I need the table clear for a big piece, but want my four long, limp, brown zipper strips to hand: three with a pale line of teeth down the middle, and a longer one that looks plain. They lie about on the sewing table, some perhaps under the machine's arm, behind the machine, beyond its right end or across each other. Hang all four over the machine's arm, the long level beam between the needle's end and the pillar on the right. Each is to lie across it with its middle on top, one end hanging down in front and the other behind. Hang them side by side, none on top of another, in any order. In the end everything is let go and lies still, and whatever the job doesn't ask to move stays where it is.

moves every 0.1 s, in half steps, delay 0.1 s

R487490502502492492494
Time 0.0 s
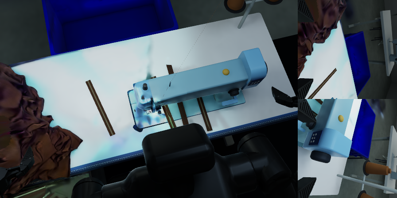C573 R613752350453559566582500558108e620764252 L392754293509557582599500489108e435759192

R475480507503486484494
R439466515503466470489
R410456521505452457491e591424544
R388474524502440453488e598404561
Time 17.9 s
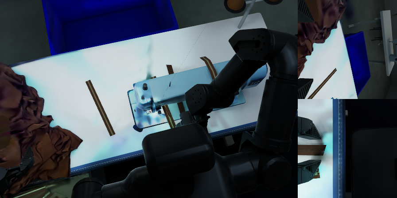C573 R540817318501600498403500476045e581677340 L392754293509557582599500489108e435759192

R501498498500500500460
R499498498499500502464
R500500500500500500500
R500500500
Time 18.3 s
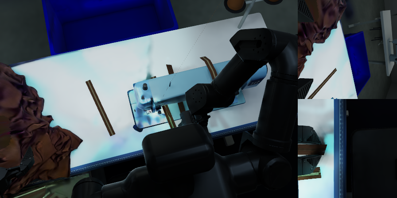C573 R540816319501600499403500476022e581676340 L392754293509557582599500489108e435759192

hold
R498500501499500502514
hold
R500500500500500500496
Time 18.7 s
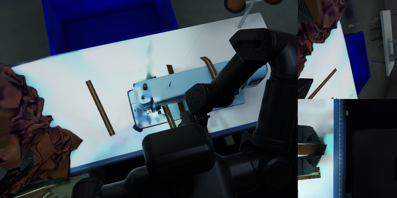C573 R540816319501600498403501475027e581676340 L392754293509557582599500489108e435759192

R499498502502500501491
R499498502502500501492
hold
hold
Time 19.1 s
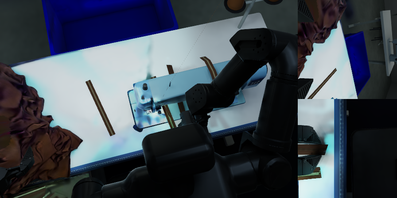C573 R540816319501600499403500476023e581676340 L392754293509557582599500489108e435759192

hold
R500484500498500501477
R500466500498500501477
R498424506499500502478
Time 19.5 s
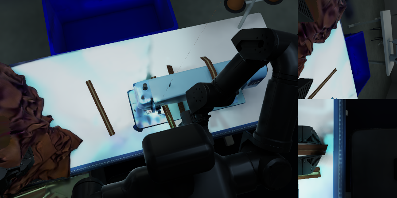C573 R540815318501600498403500475022e582675339 L392754293509557582599500489108e435759192

R498390506499498502478
R492370512503496503478
R492366514505494504490e590436423
R492364514505492504490e595454420
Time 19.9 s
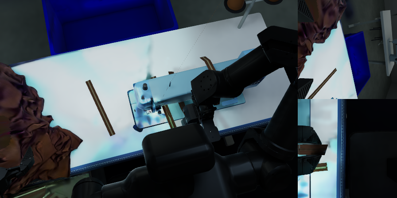C573 R541793318501600496404500473022e594659327 L392754293509557582599500489108e435759192

R488362511505492506490
R489362515508490507490
R491362516510490507490
R490362514514490510490e570498429
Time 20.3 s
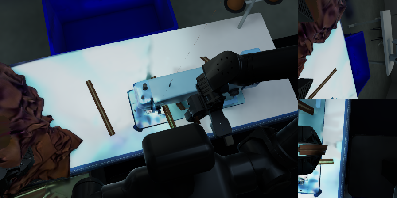C573 R541769318500600497405499467022e608652313 L392754293509557582599500489108e435759192

R490362512517490512490e569510437
R488364507521488515490
R488362505524488516490
R489362503530488519490
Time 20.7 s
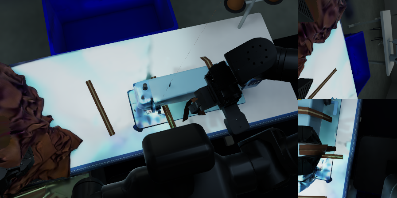C573 R540738319493599508409497459022e622653298 L392754293509557582599500489108e435759192

R487360500535486523490e558536449
R488362511538490526490e555546464
R486364519537492530490
R490390553534502525490
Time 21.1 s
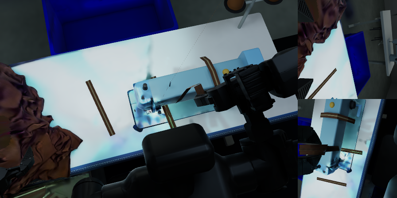C573 R539714319479594527413494451022e632657289 L392754293509557582599500489108e435759192

R493412586529512521490
R495452611519520514490
R495480626510526509490
R501514628503528503490e477492549
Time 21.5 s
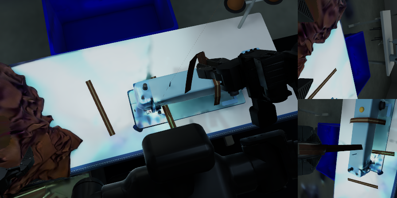C573 R537696339469581549410491457022e634660289 L392754293509557582599500489108e435759192

R505532627500528500490e473494554
R511564602490522497490
R518586585485520493490
R526614546480514490490
